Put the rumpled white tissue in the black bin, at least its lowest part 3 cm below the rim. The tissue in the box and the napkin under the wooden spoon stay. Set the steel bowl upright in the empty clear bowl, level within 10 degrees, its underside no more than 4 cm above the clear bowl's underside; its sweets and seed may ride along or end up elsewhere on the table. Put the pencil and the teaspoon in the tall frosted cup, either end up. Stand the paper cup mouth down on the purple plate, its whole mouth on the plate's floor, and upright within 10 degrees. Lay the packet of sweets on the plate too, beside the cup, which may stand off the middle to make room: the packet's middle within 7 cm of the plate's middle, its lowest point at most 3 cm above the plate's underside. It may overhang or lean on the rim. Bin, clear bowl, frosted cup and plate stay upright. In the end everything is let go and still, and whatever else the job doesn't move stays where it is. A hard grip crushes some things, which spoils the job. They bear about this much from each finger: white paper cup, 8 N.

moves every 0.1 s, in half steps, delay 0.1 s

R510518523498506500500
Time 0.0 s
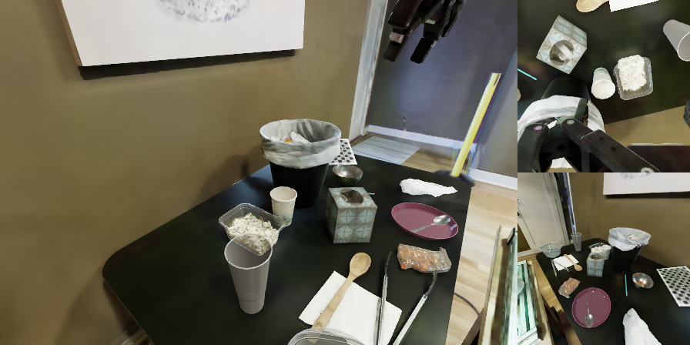C528 R561513366478596517418491443089e675463286

R520538546496510502500
R537564586494518501460
R548584615492522501460
R554598633492524501460
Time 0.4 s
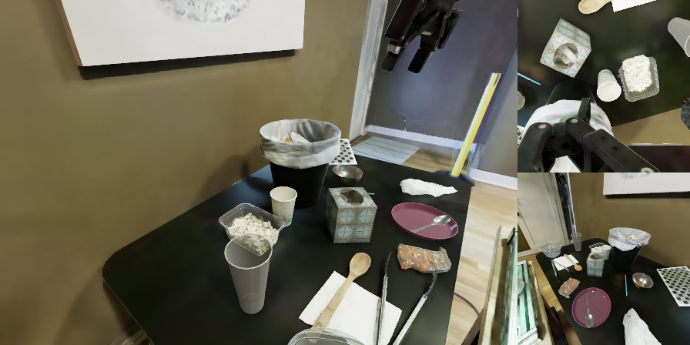C528 R564519372478596516415489448080e674462287

R558604640492524499461
R558606640492524499471
R556604640492524499482
R556604641492524499492
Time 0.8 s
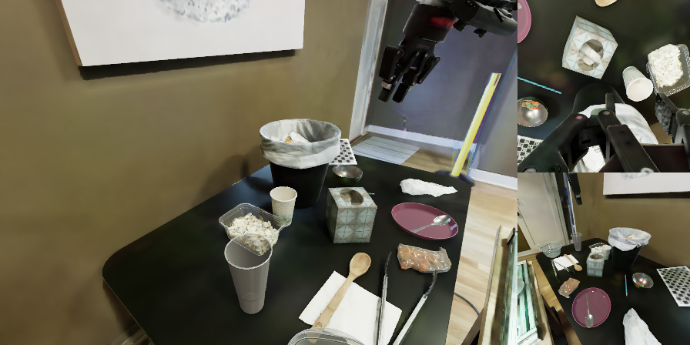C528 R573534391479597513409485461039e666457293

R556604641492524497500
R557604644492524497500
R555604645492522497500
R555602649492522497500
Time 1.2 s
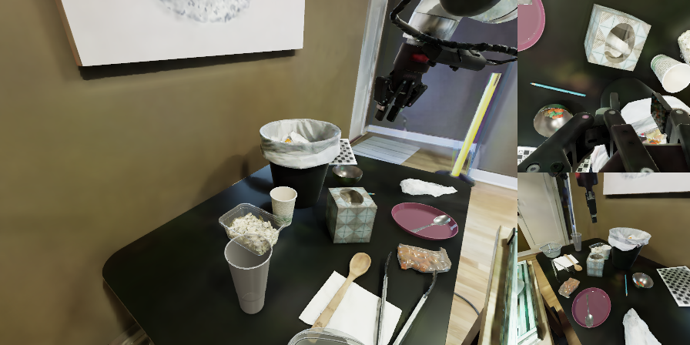C528 R582550410480597512405483475035e656451306

R553600651490524497500
R549602653490524499500
R546602655490524499500
R548606657490524499500
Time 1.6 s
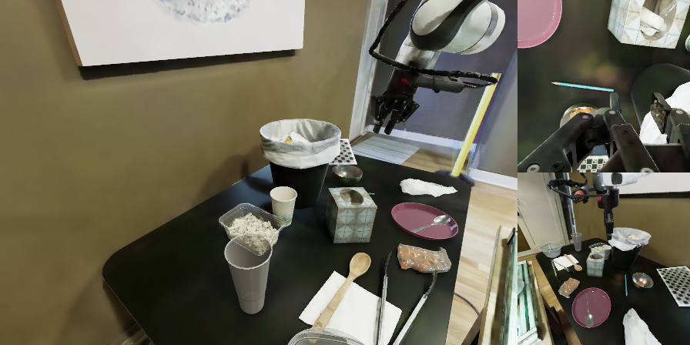C528 R591565429482598510402483488035e645448325

R548606659492524497500
R550608659492524497500
R548610659492524497500
R548614659492524499500
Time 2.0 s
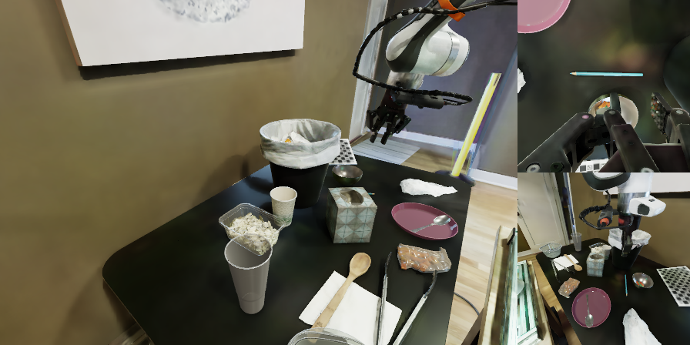C528 R599581448484598507401484503035e633453346

R546618659492524499500
R539620646492522499500
R532620633492522499500
R515606602494518501500
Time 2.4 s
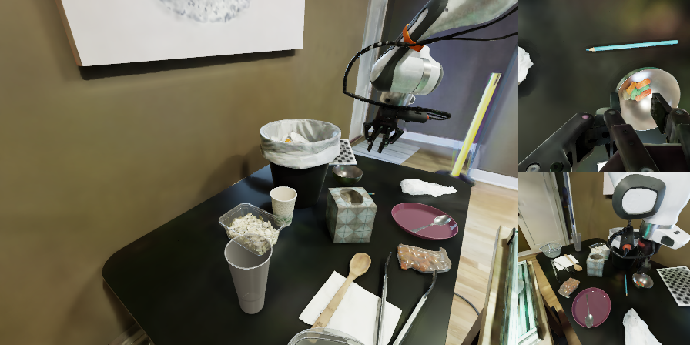C528 R608598467486599505402486517035e626465367

R501592576494516503500
R492556549496510504500
R489524535498506504500
R488500525500504504500
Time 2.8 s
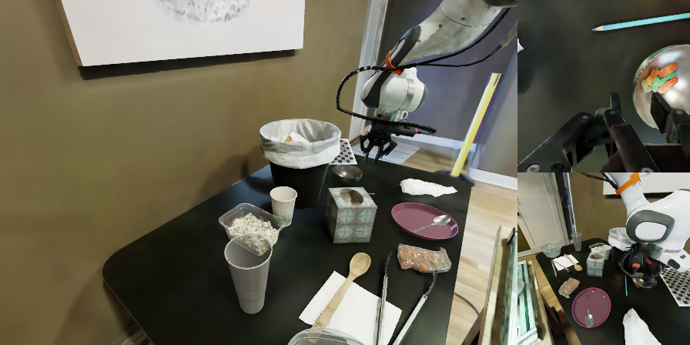C528 R610612476488599503403488523035e622476379

R488490519499504506500
R491488513499504506500
R493490509497504506500
R495494506
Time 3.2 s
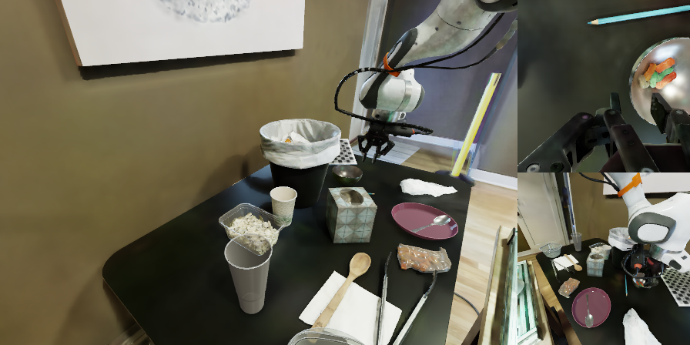C528 R609612478487599504404486524035e622478380

R498496504
hold
hold
hold
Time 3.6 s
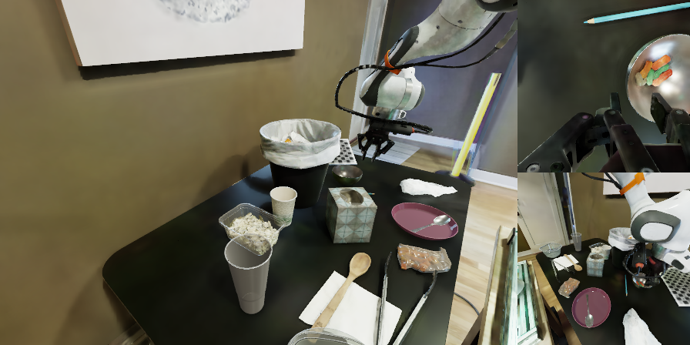C528 R609611479486599503404485525035e623478380

hold
hold
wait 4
R494528501
R488556505
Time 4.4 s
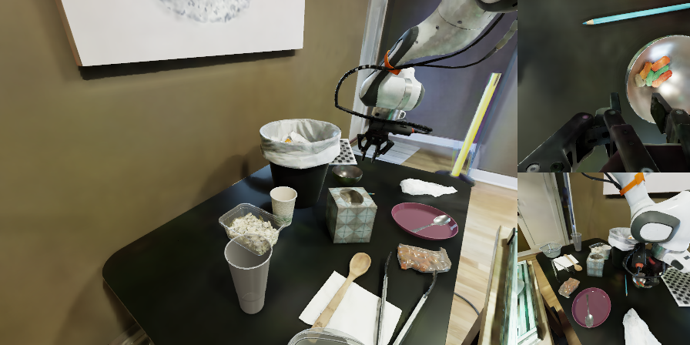C528 R609612479486599503404485525035e622478381

R485576507
R485584511
R491578513
R493568515
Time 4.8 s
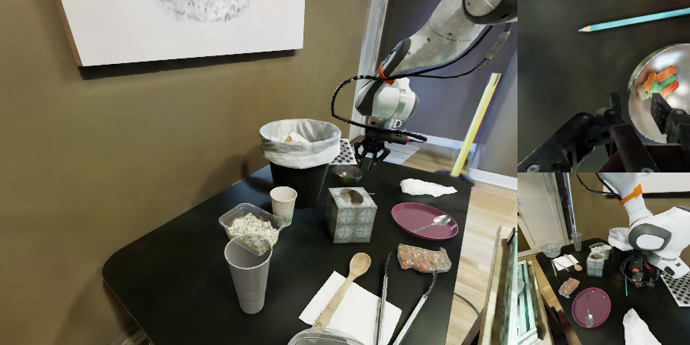C528 R606621478486599501404486526035e621483384

R497552516
R497538516506498501500
R499522514506498501500
R499510514506498501500
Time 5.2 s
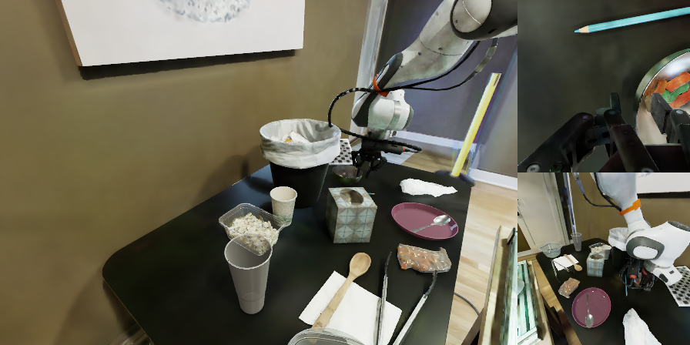C528 R605630478486599501405486527035e620489388

R501502512506496501500
R501498510506496501500
R501498508
R501500506
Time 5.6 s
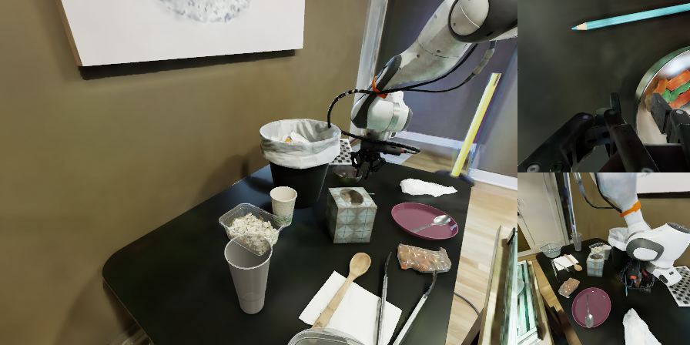C528 R605630479486599502405486526035e620490388

R502500504504498500465
R502502500502498500465
R502502498500498500470
R502500496500500500480
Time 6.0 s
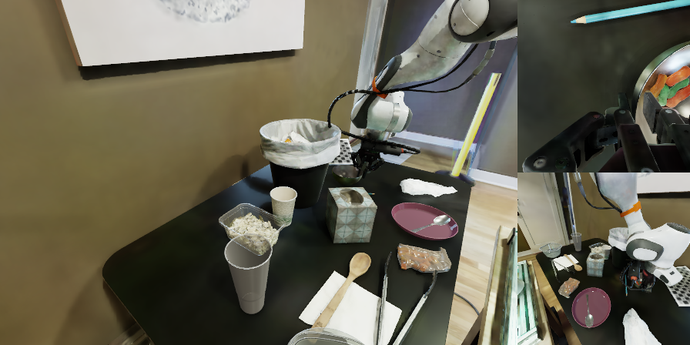C528 R605630480486599503404485525015e620490388

R500500496500500500490
R500500496
R500500496
R500500496
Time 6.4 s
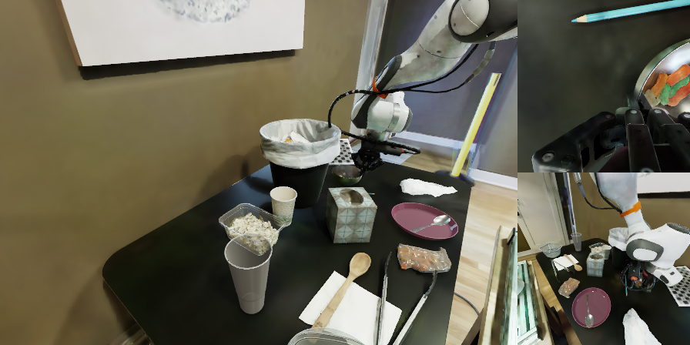C528 R605630480486599504404485525005e620490388

R500500496
R500500496
R500500496
R500500496
R500500496
R500500496
R500500496
R500500496
R500500496
R500500496
R500500496
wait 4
R500476498
R500454500
R499412486500488498496
R500372476502478496496
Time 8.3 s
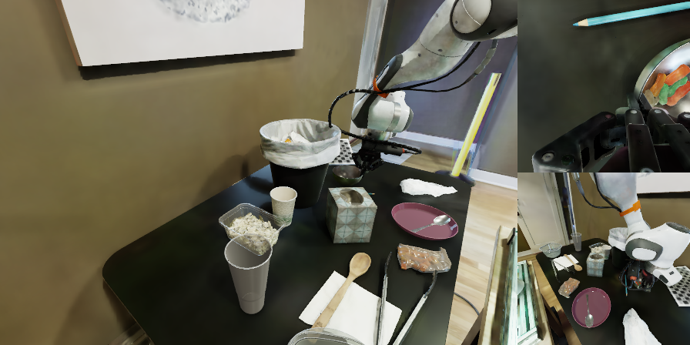C528 R605628479485599503404485524004e621486386

R500352436503462494496
R499346396503450492496
R497360357503442492496
R497376335503440492496
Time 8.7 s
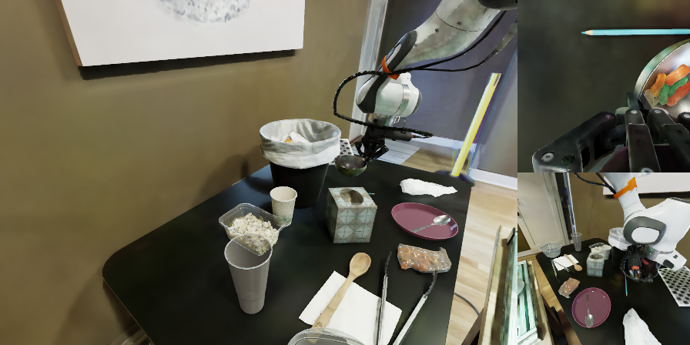C528 R604611470487599502401487502004e623473375

R494390325505438492496
R492400323505438492496
R485408326507438493496
R479412329509440495496
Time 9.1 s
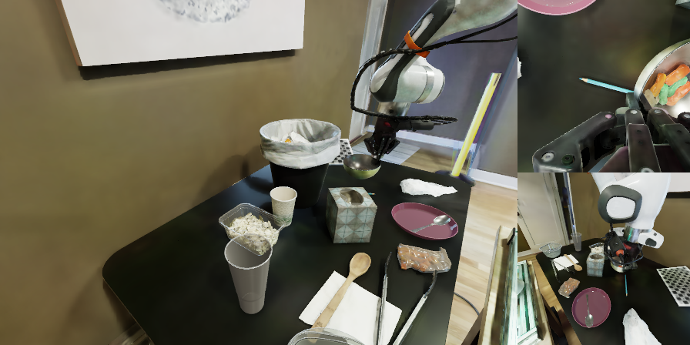C528 R602600447490599498404490474004e628459359

R469420335508440497496
R460424338508440497496
R452432341508440497496
R446438343508440497496
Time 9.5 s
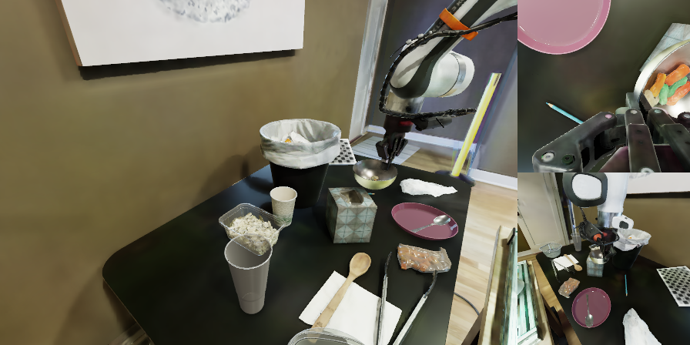C528 R596592421494600497417493445004e635451339

R437446346506440499496
R431452349504440498496
R425458355504440498496
R418464360504440498496
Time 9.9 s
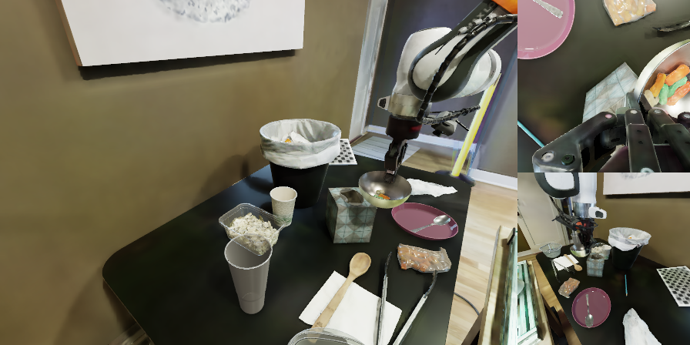C528 R585587392497600495442494419004e643448322

R410470365502440498496
R403474367500440498496
R393480370498442500496
R387484369498442500496
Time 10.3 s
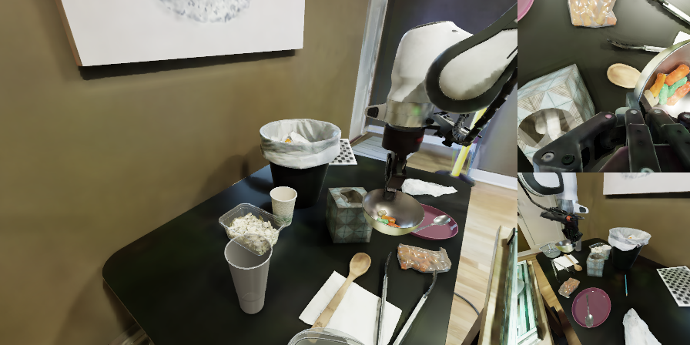C528 R573586369501600496471496404004e646448315

R381490371496442500496
R375494372494442499496
R365500375492442499496
R356504377490442499496
